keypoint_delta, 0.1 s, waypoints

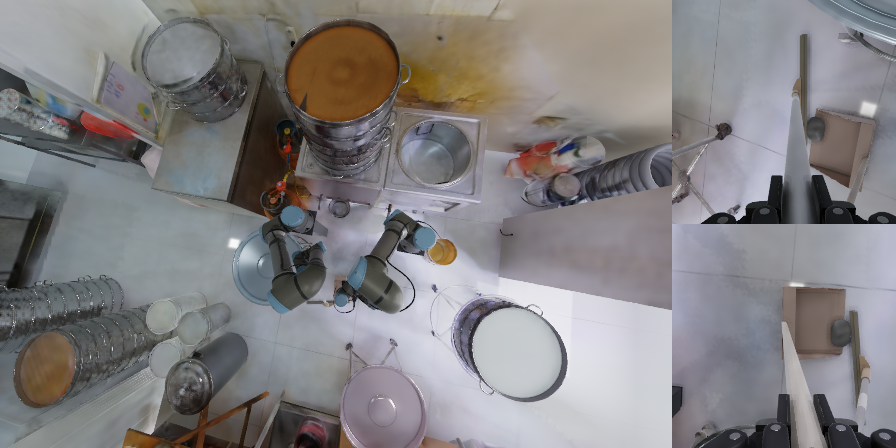R -73 1401 -286, 2 100 -3, -7 -3 -100, 19. L -281 1357 -272, 1 90 -44, -5 44 90, 22. Camera 1318, -9 99 13, 100 9 0

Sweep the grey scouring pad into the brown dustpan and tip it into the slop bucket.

R500500500499500482501500518 L503485513502492484500512523
